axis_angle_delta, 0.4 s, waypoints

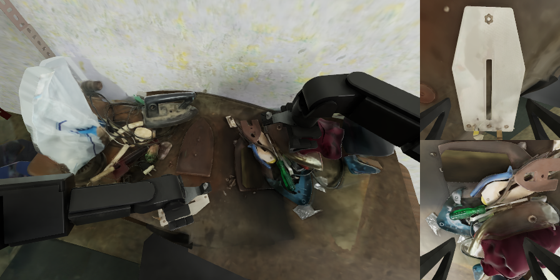R 497 -212 172, 1 0 -100, 100 0 1, 85. L 335 116 19, 1 0 -100, -94 -33 0, 93. Base. Camera 219 23 633, 50 -1 -87, 0 -100 1

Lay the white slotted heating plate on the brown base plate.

right position: 0.0 0.0 0.0; gripper: 8.4
left position: 0.2 -0.2 -0.4; rotation: -0.48 0.67 0.57 0.8; gripper: 9.3
base: 0.0 0.0 0.0
